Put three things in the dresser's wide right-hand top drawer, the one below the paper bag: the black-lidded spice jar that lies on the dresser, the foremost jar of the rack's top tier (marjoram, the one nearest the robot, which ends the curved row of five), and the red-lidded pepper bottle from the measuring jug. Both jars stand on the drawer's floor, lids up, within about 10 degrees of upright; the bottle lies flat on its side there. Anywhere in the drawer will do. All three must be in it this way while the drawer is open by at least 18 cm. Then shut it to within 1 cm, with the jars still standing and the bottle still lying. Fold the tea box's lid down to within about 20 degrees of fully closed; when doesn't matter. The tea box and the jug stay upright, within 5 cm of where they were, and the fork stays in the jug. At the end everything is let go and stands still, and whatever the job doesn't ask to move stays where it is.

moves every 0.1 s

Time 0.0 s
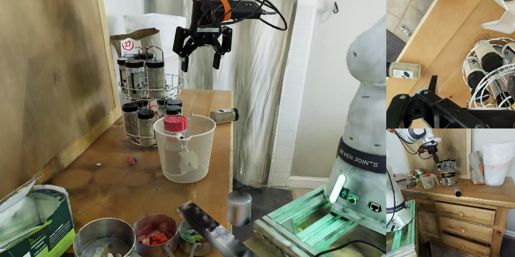C522 R507537435488598516413498451088e614443365

R510500507497497502482
R520499514495493504482
R538498527489487507484
R553496535485482510495
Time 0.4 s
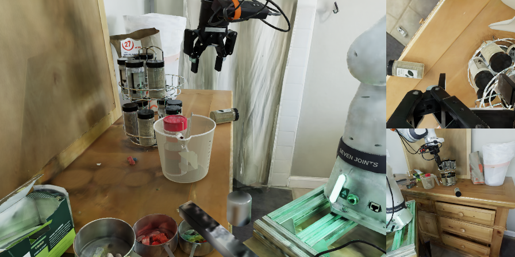C522 R513538442485598510416493446069e616443367

R565499540481479513500
R570502539479477514500
R569511536478478516500
R566520536478479516500
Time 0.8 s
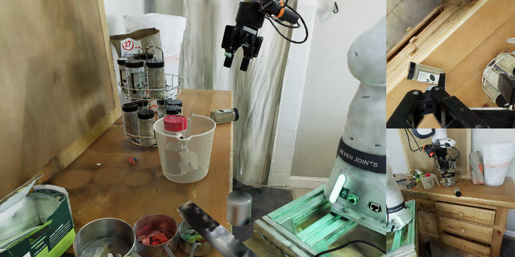C522 R534540455473595486431470434069e621442374

R560532536479482516500
R557541539480484516500
R550553539482487516500
R546562540483489516500
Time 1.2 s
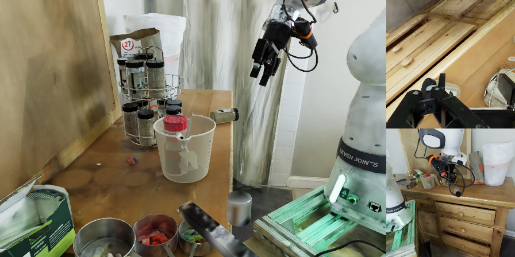C522 R552552465460584464448446433069e615439391

R535572538487491517500
R526580538491493518500
R511587535496495519500
R501592532500497520500
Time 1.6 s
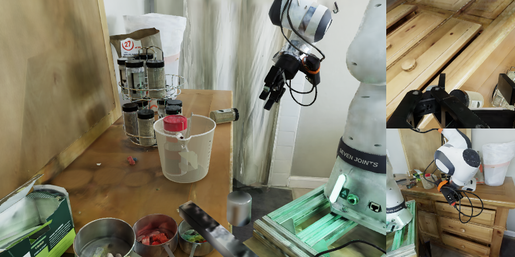C522 R559574473445571456463432437069e594441417

R492595527504499520500
R485595524507501521500
R480593521509502522500
R478590521511503523500
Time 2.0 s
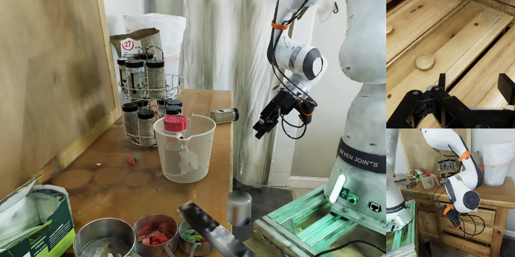C522 R554602477431561462475430433069e578458443

R478585521511503523500
R479581522512504523500
R482567521511503519500
R485554520509502516500
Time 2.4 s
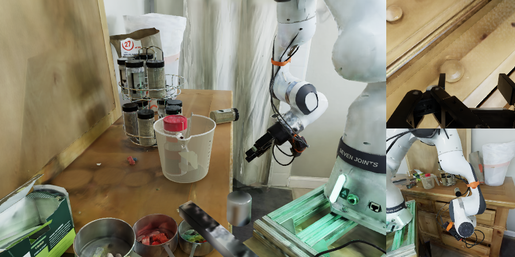C522 R549625480419551470485433427069e577479461

R489532517507501511500
R492515515505501508500
R494502513503501505500
R496496512503501504500
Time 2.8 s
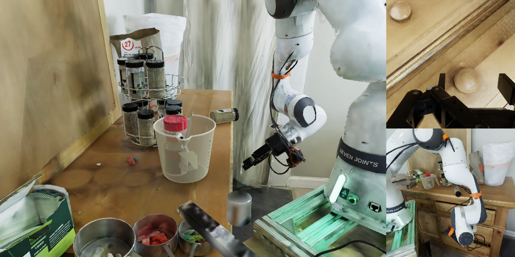C522 R547632481416547471489434425069e579488466

R497494510502501503500
R497495508502501503500
R498496506501501503500
R499497503
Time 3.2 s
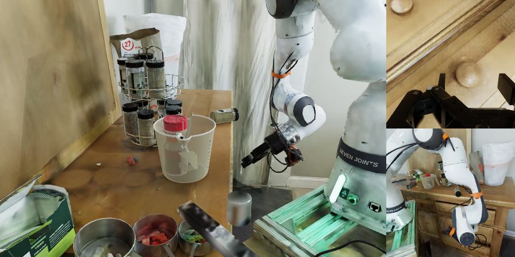C522 R546631483415545472490435424069e579488466

hold
hold
hold
hold
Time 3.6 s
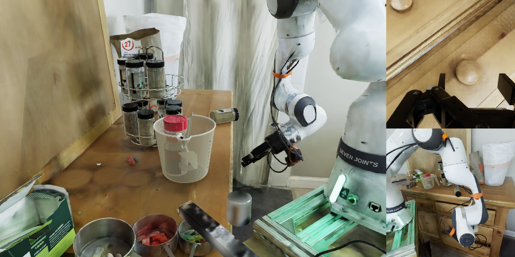C522 R547631484415544473490435424069e580488466

hold
hold
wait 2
R488504497
R476507494
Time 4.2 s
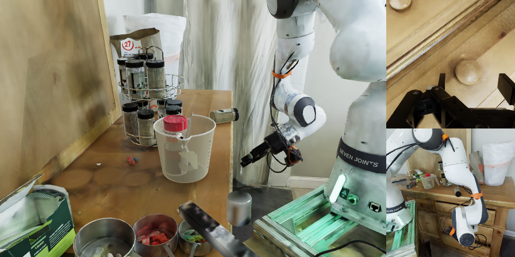C522 R545630483414544473491435425069e579488466

R464510492
R458514489
R465514490501499497500
R474512492501499496500
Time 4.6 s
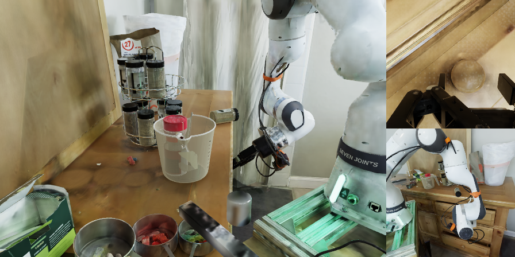C522 R533633480413542473492435425069e576490466

R487509496501499496460
R497507499501500497460
R502505501501500497460
R501503501500500498460
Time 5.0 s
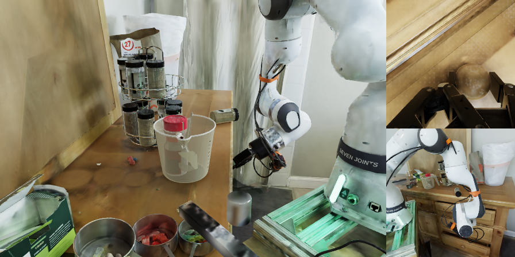C522 R531635481414544473490436424047e574490465

R498500497500499499460
R498500497500499499460
R498500497500499499460
R498500497
R508500495
R517500494
R533500491
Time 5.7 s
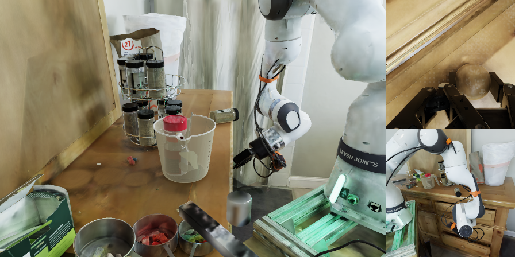C522 R532635481414544474490436424046e575490465

R548500489
R564499487
R572499485
R575499485
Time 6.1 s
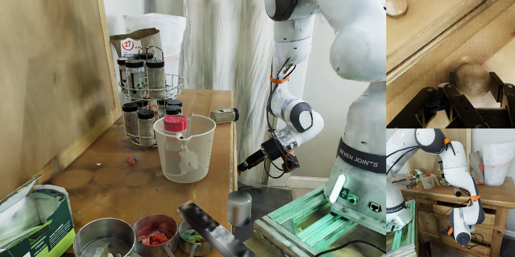C522 R545635479414544474490436424046e580491467

R574499486
R571499486
R569498487
R568498487
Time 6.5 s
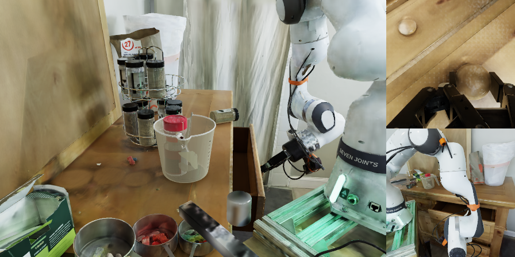C522 R564635476414544474490436424046e589492469

R568498487
R566498488
R564497488
R556497490
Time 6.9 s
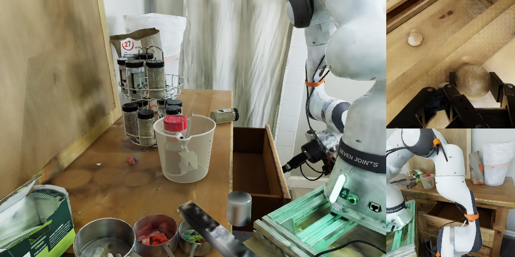C522 R580635474414545474489436424046e596493470

R548497491
R533497493
R522497495
R514497497
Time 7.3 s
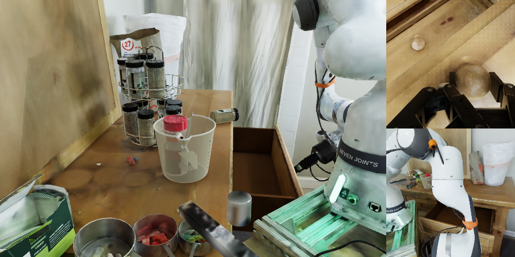C522 R588635473414545475489436424046e601495471

R510497497
R510497497
R510497497
R510497497
R508497497
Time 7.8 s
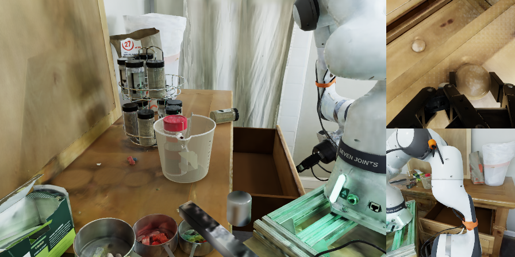C522 R590635473415546474489436424046e601495471

R504497498
R500497499
R498497499
R497497499
R497497499
R497497499
R497497499
R497497499
R497497499
R497497499
R497497499
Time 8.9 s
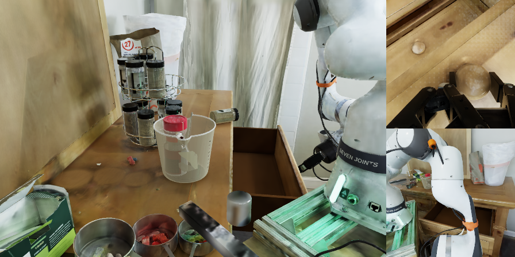C522 R591635473415546473490436424046e601495471

R497497500499501501524
R497497500499501501524
R497497500499501501524
R499499501500501500518
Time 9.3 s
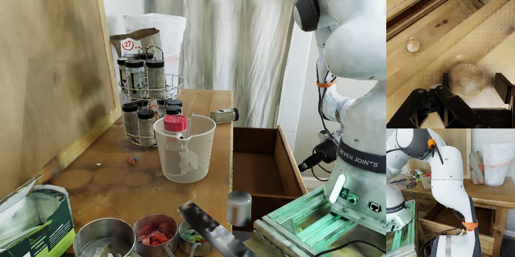C522 R590633472414543472493435425066e602495471

R506495510501501498508
R513489517501501496500
R521472525503500495500
R527457531504498494500
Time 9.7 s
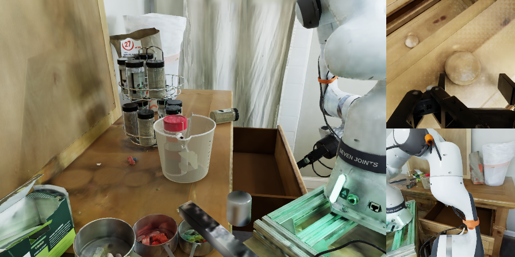C522 R592628474414543471494435424070e602491469

R529441531508495492500
R528430529511492490500
R518423525515489490500
R506419521517487490500
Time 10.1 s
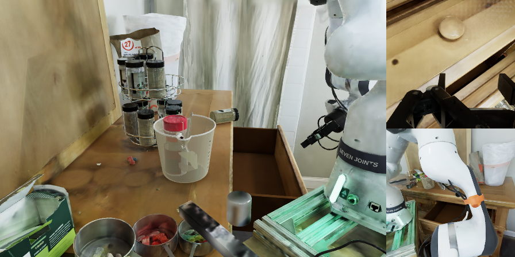C522 R601607483420550467499444417070e603475461

R482423516519485492500
R464428514521484493500
R446441510522484495500
R435450507523484497500
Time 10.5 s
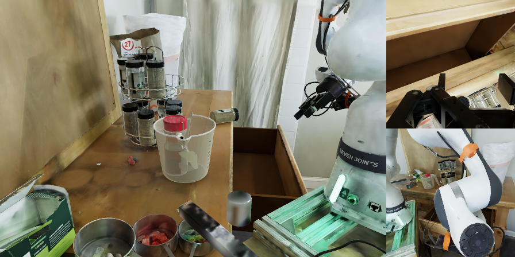C522 R592584487427557463513459410070e598456445

R427460503522486500500
R424466501522487503500
R422473498522489506500
R421477497522491509500
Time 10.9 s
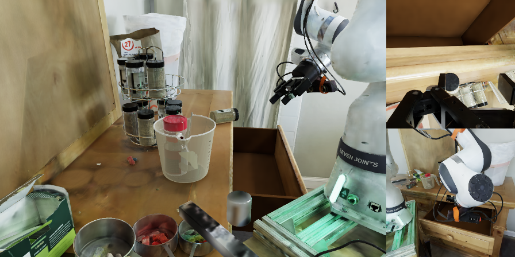C522 R570572485430560461530476408070e595446430

R422484496520495512500
R424490496518497514500
R438496497515499512500
R451501499512501509500
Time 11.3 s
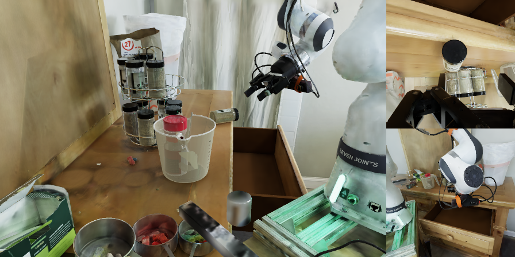C522 R548567480424553463540492408070e594443424

R470504504509503505500
R484505507507504502500
R492506510506504501500
R495505511506505500500
